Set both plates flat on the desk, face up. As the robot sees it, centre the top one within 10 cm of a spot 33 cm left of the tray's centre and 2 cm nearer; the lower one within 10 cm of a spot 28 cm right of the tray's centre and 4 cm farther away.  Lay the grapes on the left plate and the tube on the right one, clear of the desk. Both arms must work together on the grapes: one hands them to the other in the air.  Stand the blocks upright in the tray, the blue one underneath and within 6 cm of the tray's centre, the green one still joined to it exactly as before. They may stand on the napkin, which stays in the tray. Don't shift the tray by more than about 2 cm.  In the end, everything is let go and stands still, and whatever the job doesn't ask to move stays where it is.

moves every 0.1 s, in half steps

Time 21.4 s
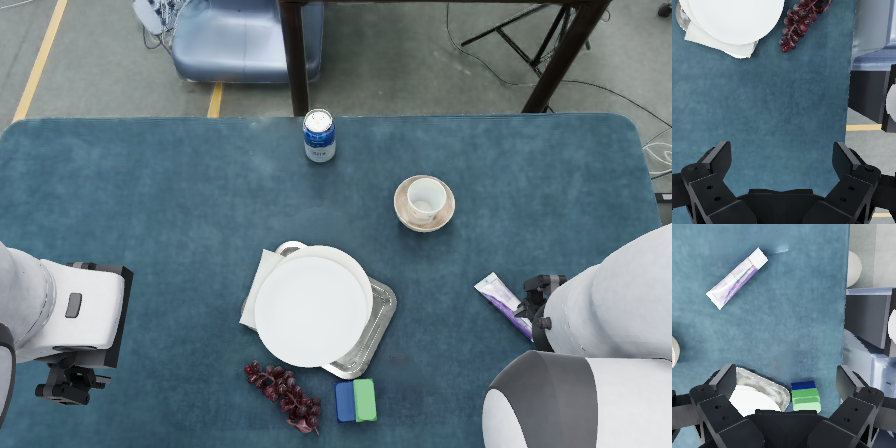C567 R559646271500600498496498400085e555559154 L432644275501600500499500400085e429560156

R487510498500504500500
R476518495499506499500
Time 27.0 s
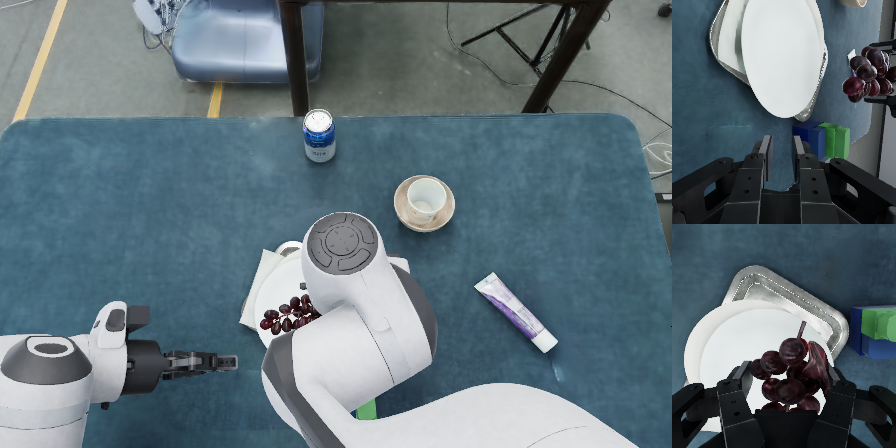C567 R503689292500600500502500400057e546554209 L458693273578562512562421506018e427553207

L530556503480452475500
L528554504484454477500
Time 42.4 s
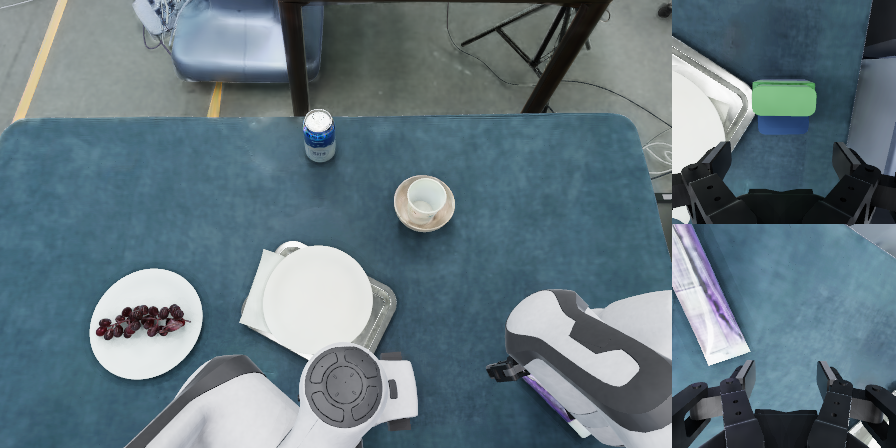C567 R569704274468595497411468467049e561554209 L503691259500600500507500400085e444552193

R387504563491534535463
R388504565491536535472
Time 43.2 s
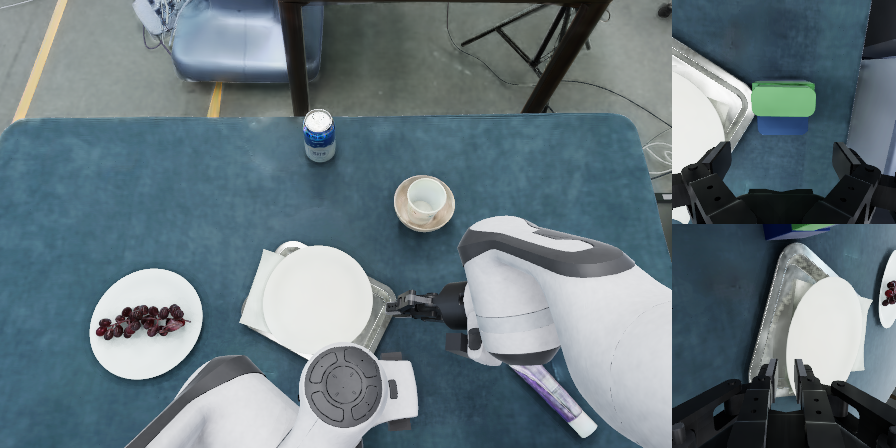C567 R526706297430570511431429511016e563562229 L503691259500600500507500400085e444552193

R485500511500506506500
R496500504
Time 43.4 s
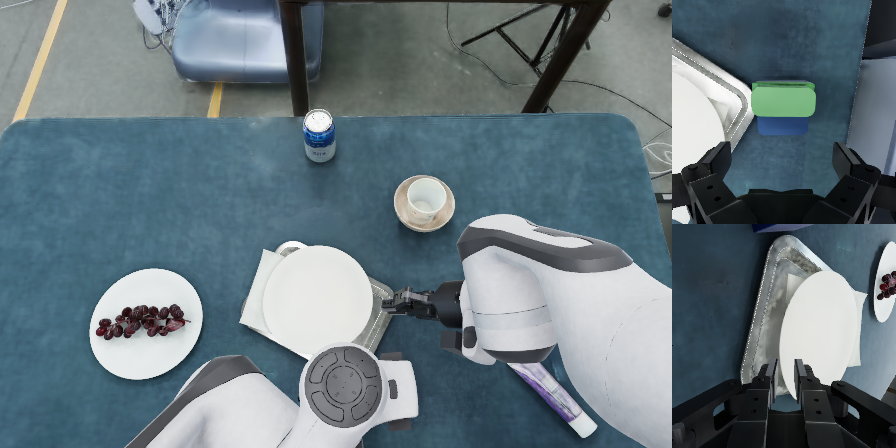C567 R524706298429569513432428512016e563562230 L503691259500600500507500400085e444552193

hold
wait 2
R491516502
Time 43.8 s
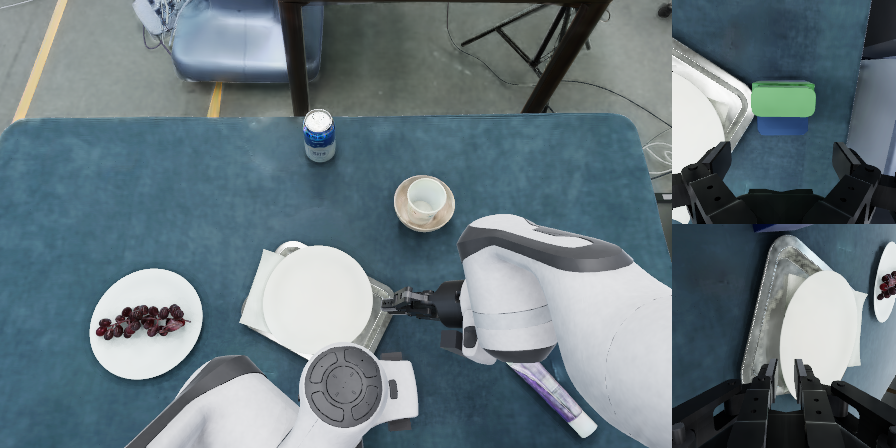C567 R524706298429569513432428512016e563563230 L503691259500600500507500400085e444552193

R483530505500502500500
R473538509501502501500
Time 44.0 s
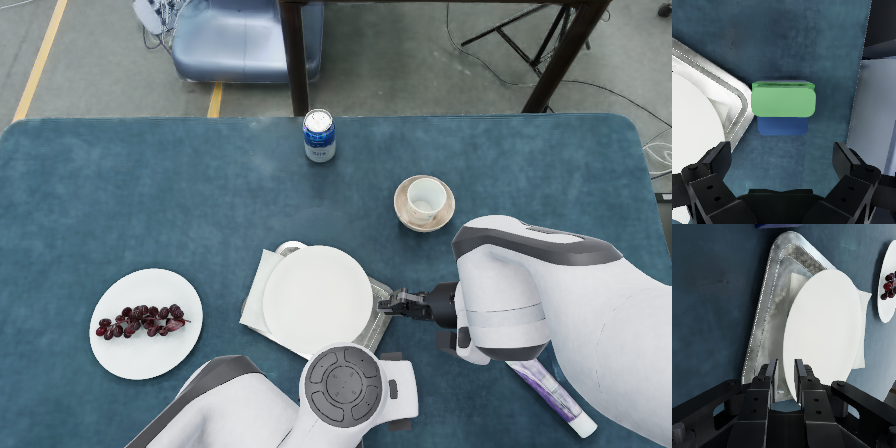C567 R522710299428569513433427513016e564565233 L503691259500600500507500400085e444552193

R470536509
R471524510
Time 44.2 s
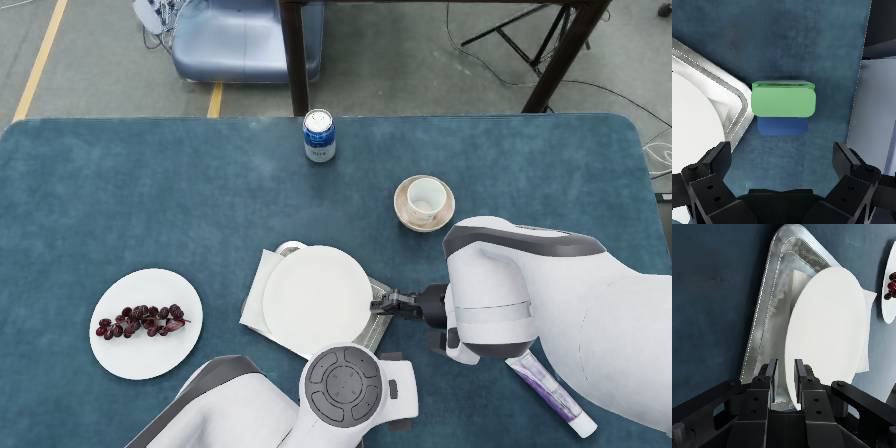C567 R519713299428568513433427512016e564567237 L503691259500600500507500400085e444552193

R473518509
R476508506
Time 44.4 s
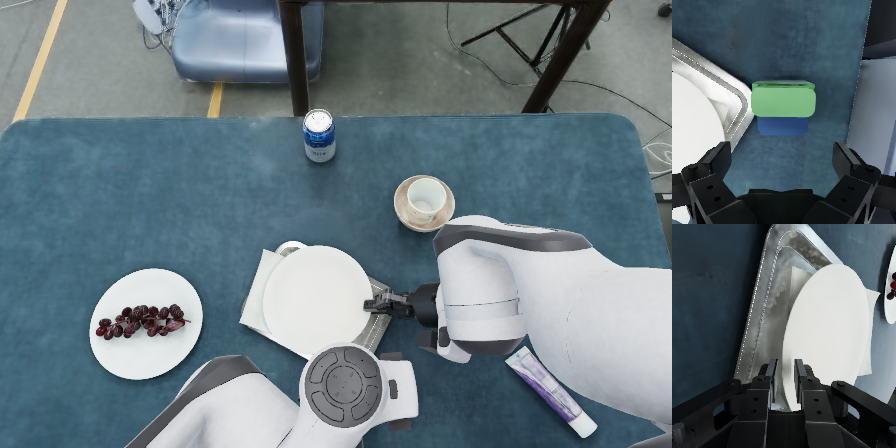C567 R516715300428568513433427512016e563569239 L503691259500600500507500400085e444552193

R481504503
R489500502
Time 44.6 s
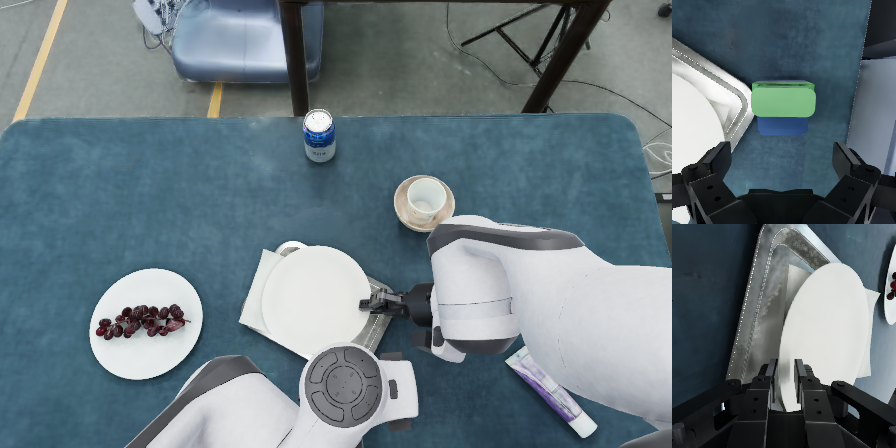C567 R515715300428568513433427512016e563569239 L503691259500600500507500400085e444552193

R494498503
R497488503502500514500
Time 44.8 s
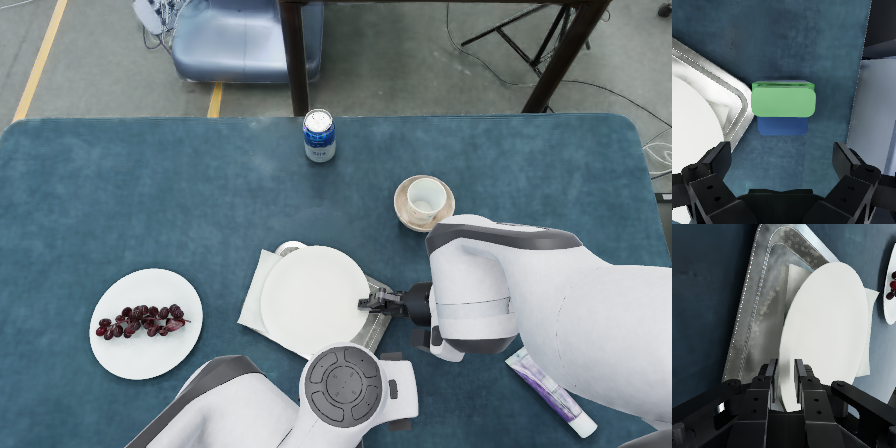C567 R514714300427567513434426512016e563569239 L503691259500600500507500400085e444552193

R497478500504500528500
R503474503507502534500
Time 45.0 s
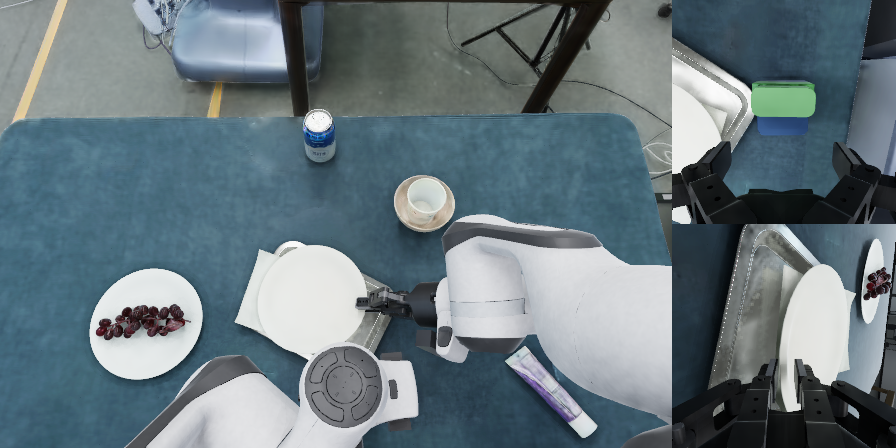C567 R514711300420558514443418511016e566570240 L503691259500600500507500400085e444552193

R504476502507502531500
R490476501505500523484
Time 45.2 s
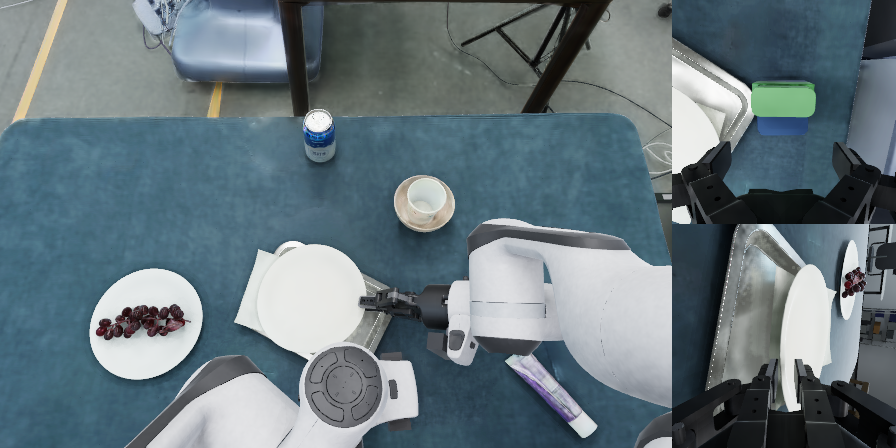C567 R514709301414548516453412509014e570571240 L503691259500600500507500400085e444552193

R493480501502500511484
R496486501501500504488
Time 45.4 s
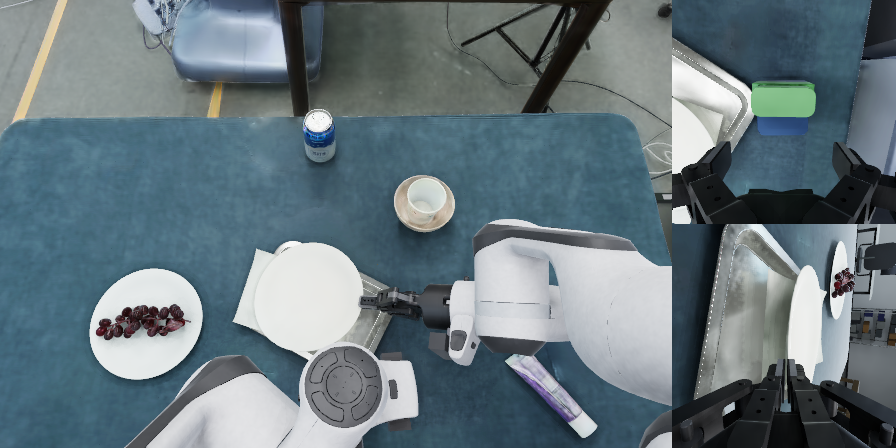C567 R513707301412545516455411508003e571571240 L503691259500600500507500400085e444552193

R496486501501500504500
R504486499
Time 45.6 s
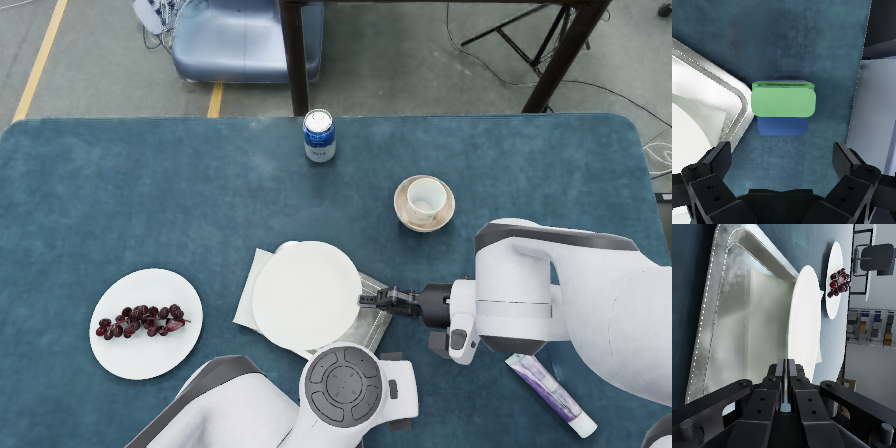C567 R513706301412544517457410508002e571571240 L503691259500600500507500400085e444552193

R513486496
R543482490499498501498
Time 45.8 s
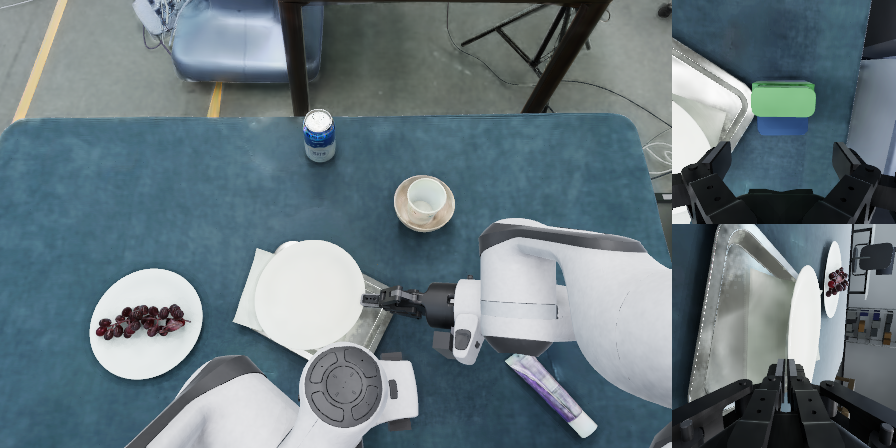C567 R515705301412544517457410508002e572570239 L503691259500600500507500400085e444552193

R569482486500496503498
R604490489500494503498
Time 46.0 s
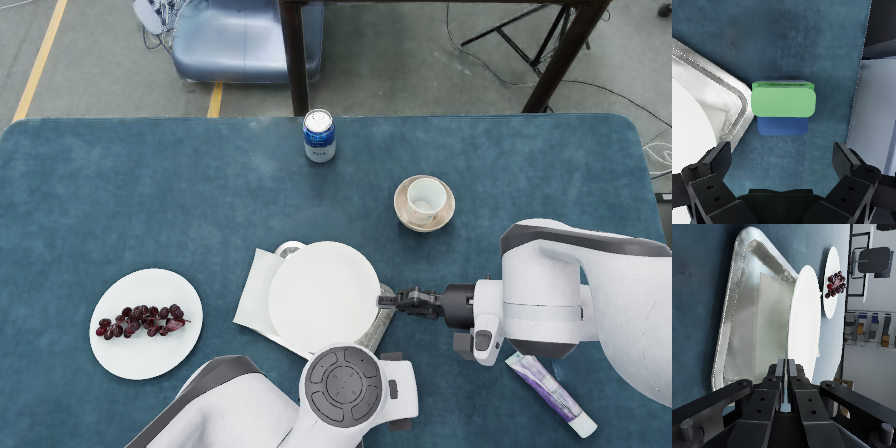C567 R524703299411543515457410507002e574569237 L503691259500600500507500400085e444552193

R615498492500494503498
R619500502500494503498
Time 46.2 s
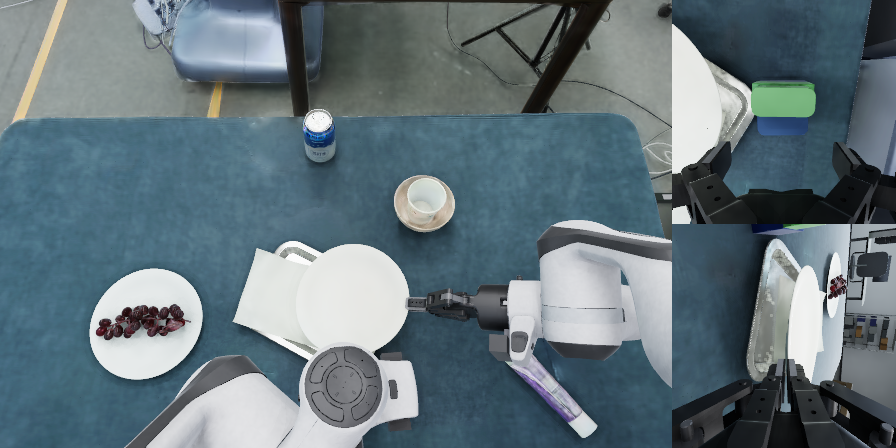C567 R537703299411543514458410506002e579570236 L503691259500600500507500400085e444552193

R616500508500494503498
R617502509500492503498
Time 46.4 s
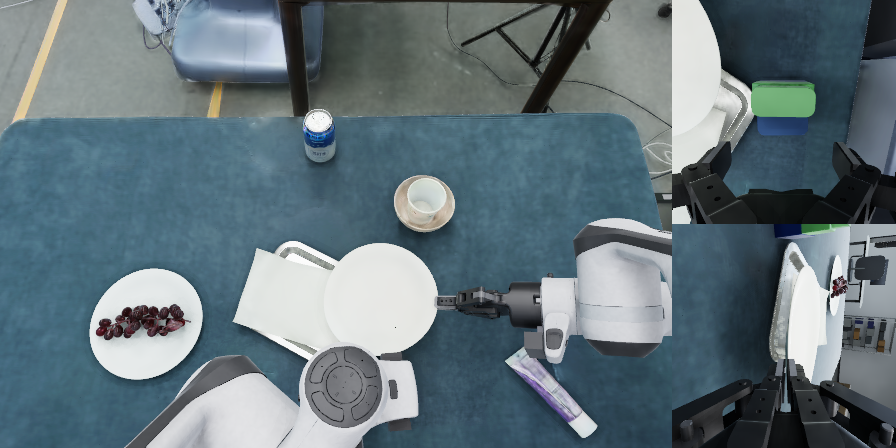C567 R550703299410542512458409505002e584573236 L503691259500600500507500400085e444552193

R616500511498492504498
R616502513498492504498
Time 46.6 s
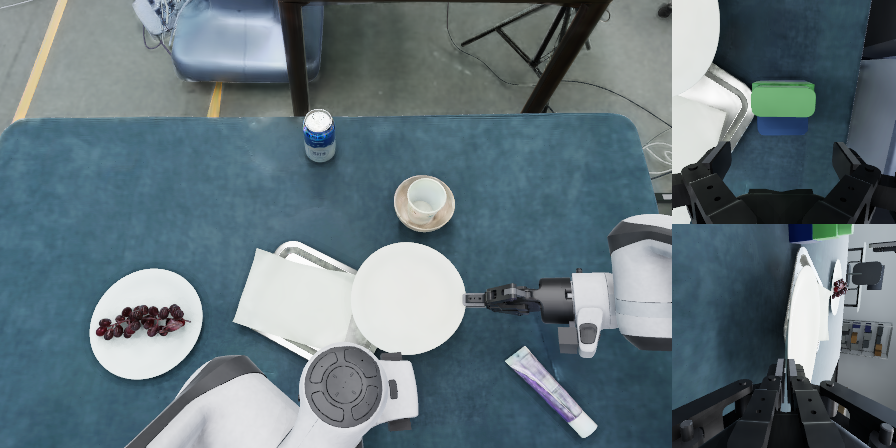C567 R562704300409541510459409504002e589576237 L503691259500600500507500400085e444552193

R615500516500492503498e539542519
R608500523500494503498e535544520
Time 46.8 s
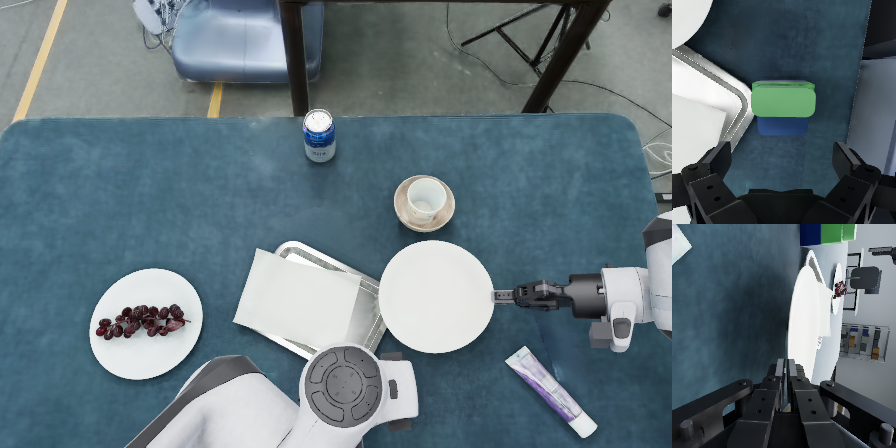C567 R575704302409540508460408503002e594581238 L503691259500600500507500400085e444552193

R598500527500494503498
R567502523
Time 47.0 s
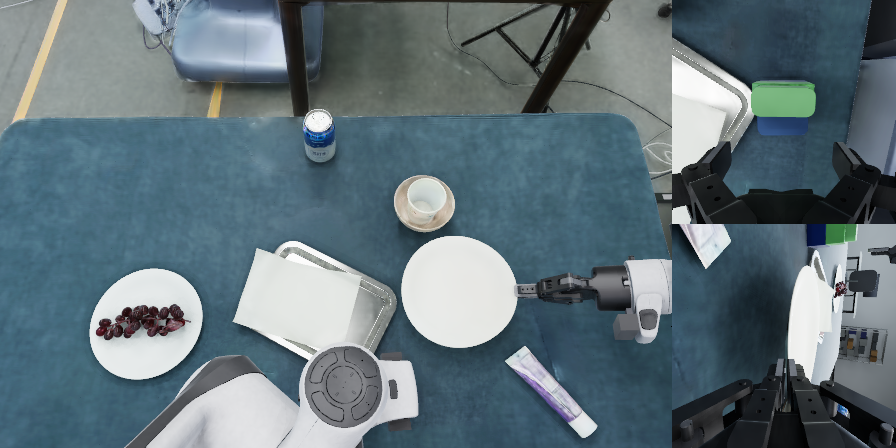C567 R584704305408539507461408502002e597585240 L503691259500600500507500400085e444552193

R545500516499496501498
R515498508
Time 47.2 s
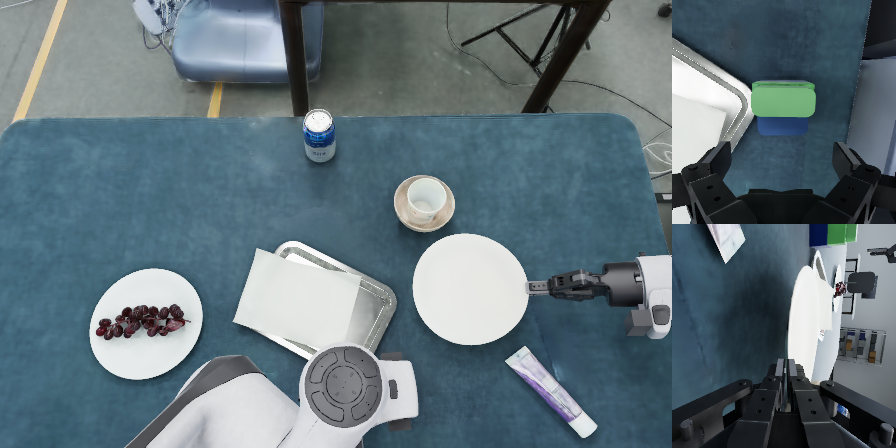C567 R588704306408539506461408502002e599588241 L503691259500600500507500400085e444552193

R501498504
R496498501
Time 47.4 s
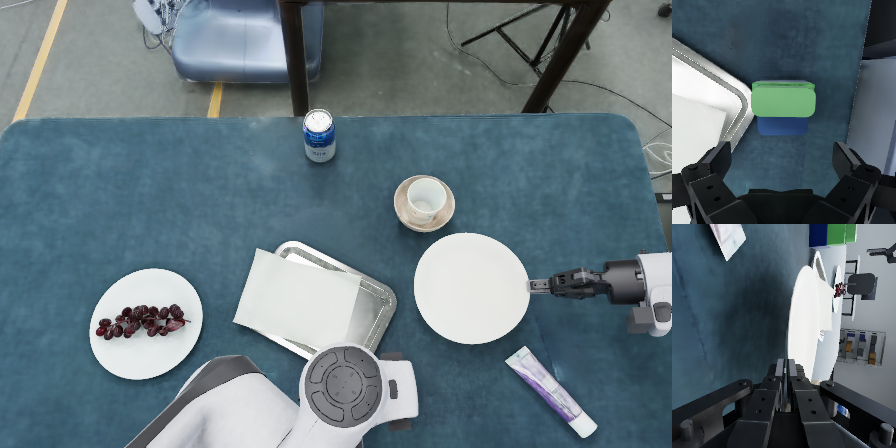C567 R588704306408539505461408502002e599588241 L503691259500600500507500400085e444552193

hold
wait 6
R501508499 L500510500
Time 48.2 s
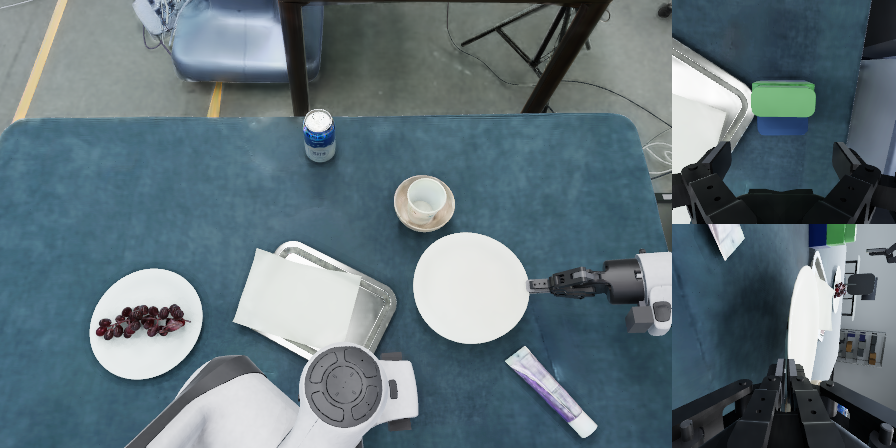C567 R588704306408539505461408502002e599588241 L503692259500600499507499400085e444552194

R503516500 L499518499
R507532499500500497498 L497538500
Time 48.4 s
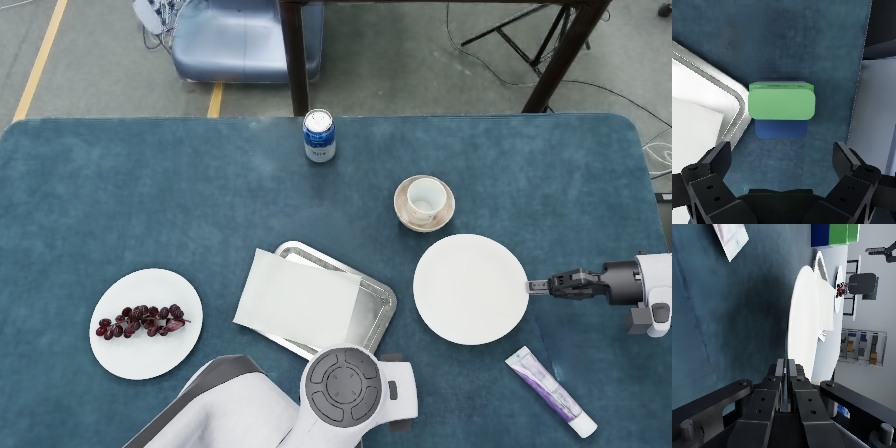C567 R589706306408540505461408503002e600589242 L503694259501600499507499400085e445553197

R511542500500500494498 L496550501
R508540500500500492517 L499558501
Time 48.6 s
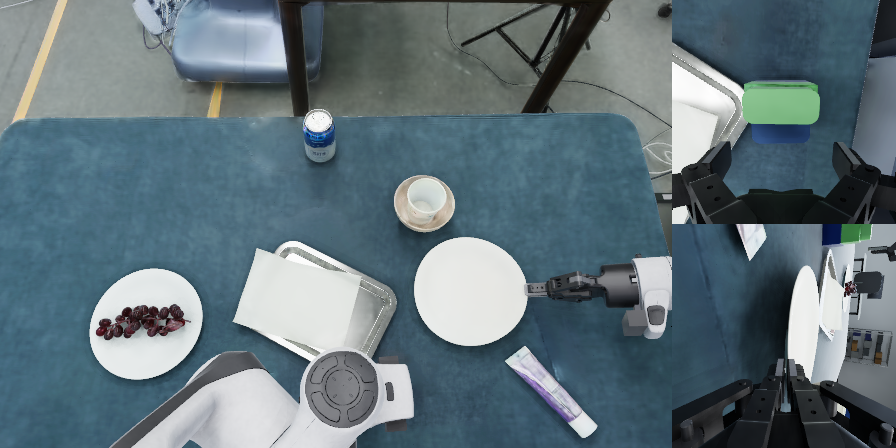C567 R590710306409542506458409503004e600591243 L503700258500600499507499400085e445553204

R506532500499498490517 L500556503
R511522500499498490513 L498550504
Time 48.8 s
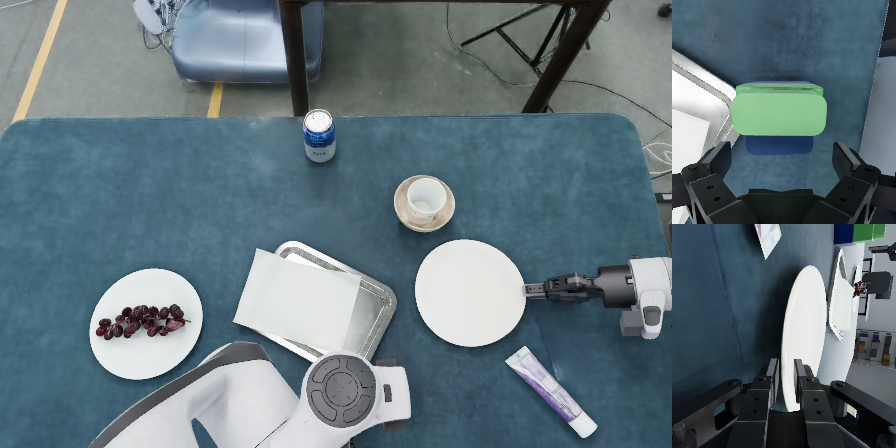C567 R590713306411545505455411503017e600591243 L503706258501600499507499400085e446555213

R518514499499500490500 L498548504
R531496496502496490500 L501536504
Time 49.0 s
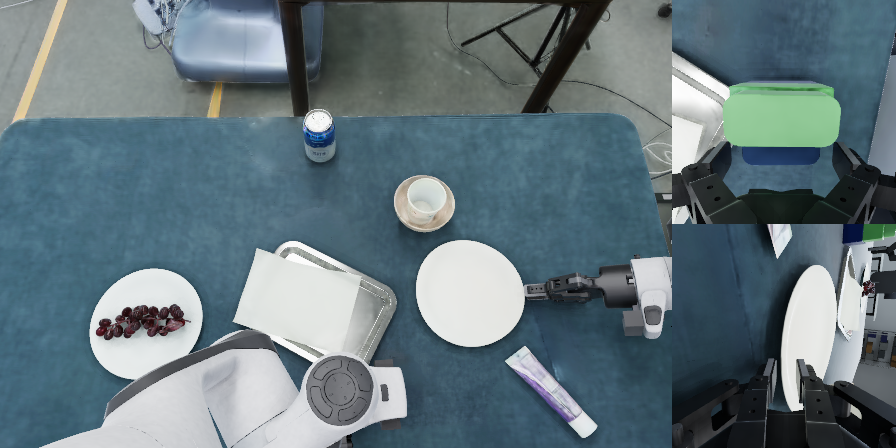C567 R593714306413548505452413503019e599591244 L502711258501600499507499400085e446557220

R536480494503492486500 L504526502
R527456494507484475500 L503510503503500500460
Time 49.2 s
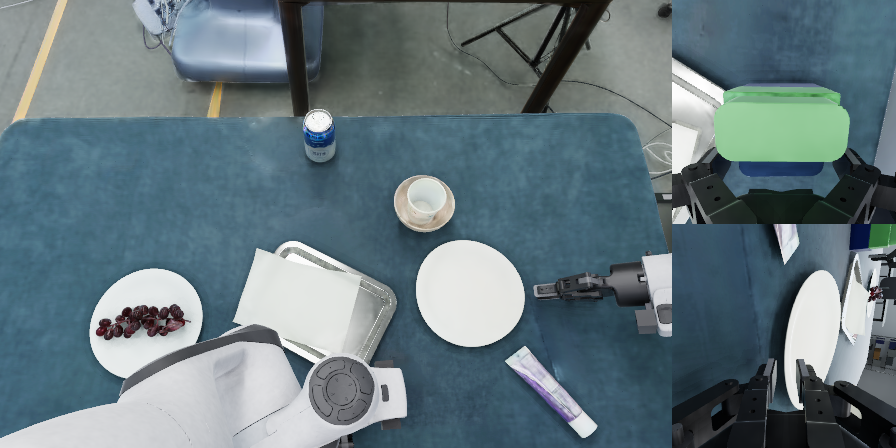C567 R597712306416554503446416499019e598588242 L503713259500600499507499400083e447559223

R516444491510476464500 L499504501503500500460
R500454467510474458540 L499500501501500501460
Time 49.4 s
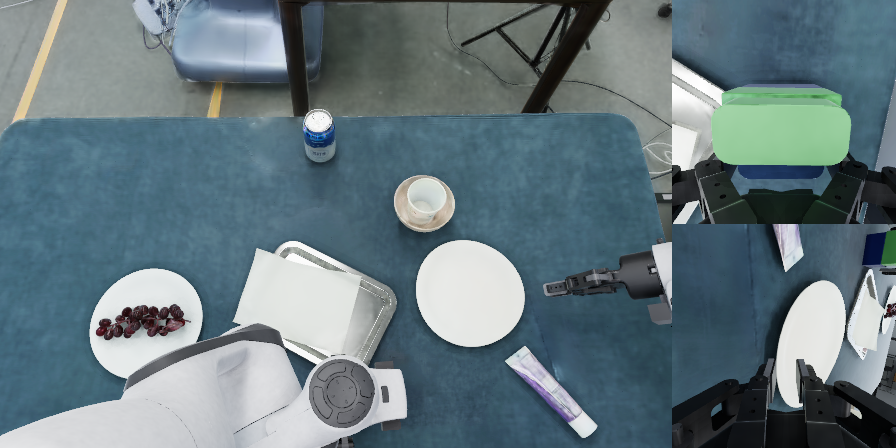C567 R598705305425566498435425490021e592580239 L503713259500600500507500400068e447559223

R497472446512474457540 L499498501500500500460
R499498416513474458540 L500484500500500500460
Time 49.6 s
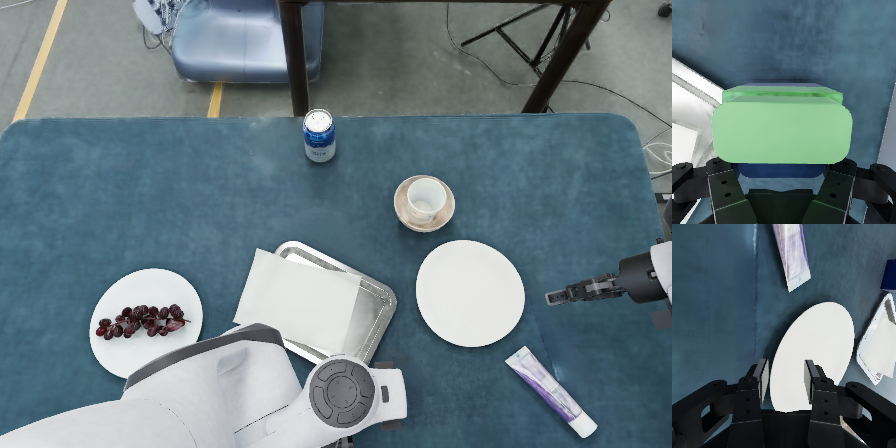C567 R598703298436577494425437479037e584571234 L503713259501600500508500400061e447559223

R501502409513474458532 L500472500500500500460
R497502408513474458523 L494446508501500501460
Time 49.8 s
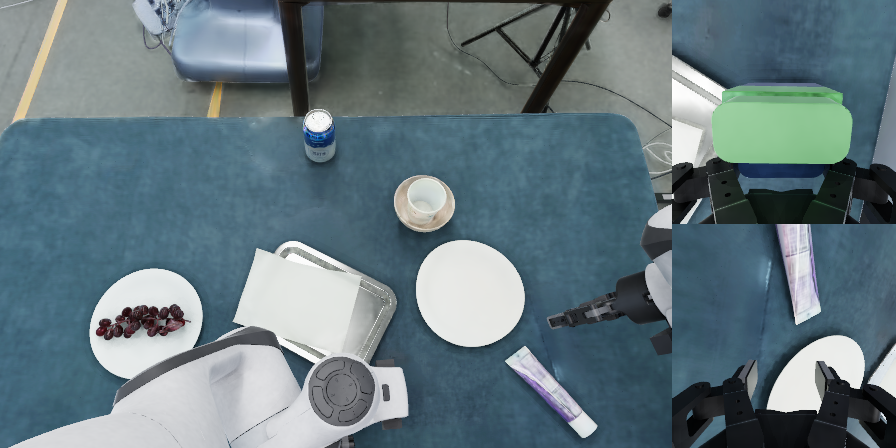C567 R598703289450586493419450469055e578564226 L503710259501600500508500400061e446557218

R497502408512474457513 L492430515501502501460
R498500409513474455500 L480446549
